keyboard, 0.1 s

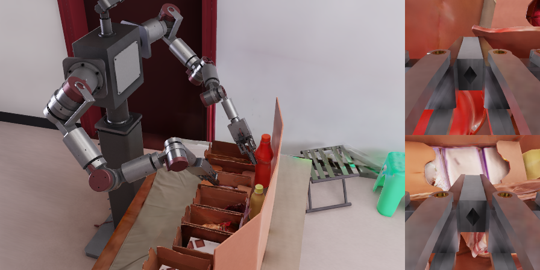R 54 1173 1364, 45 81 36, 86 -30 -41, 0. L 236 1198 1538, 42 78 -45, -87 48 2, 0. Camera 1393, 0 56 83, 100 0 0

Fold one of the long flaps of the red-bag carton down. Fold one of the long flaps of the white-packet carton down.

R> d2 f2 w2 L> a3 f2 s4
